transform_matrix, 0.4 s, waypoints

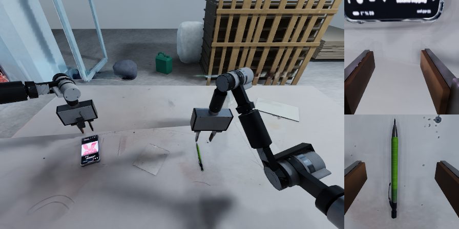R 617 -139 86, 11 8 -99, 7 -99 -7, 56. L 719 425 40, 12 4 -99, -37 93 0, 38. Base. Head 0 39. Camera 128 0 621, 77 0 -63, 0 -100 0
right matrix: 0.991 0.073 0.108 0.617 0.064 -0.995 0.082 -0.139 0.114 -0.075 -0.991 0.086; gripper: 0.056
left matrix: -0.921 -0.373 0.116 0.719 -0.370 0.928 0.043 0.425 -0.124 -0.004 -0.992 0.040; gripper: 0.038
base: 0.000 0.000 0.000
head: 0.000 0.680

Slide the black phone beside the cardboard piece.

right matrix: 0.839 0.197 0.508 0.731 0.078 -0.966 0.246 -0.195 0.539 -0.167 -0.826 0.139; gripper: 0.055
left matrix: -0.921 -0.371 0.115 0.719 -0.369 0.928 0.043 0.425 -0.122 -0.003 -0.992 0.040
head: 0.000 0.679
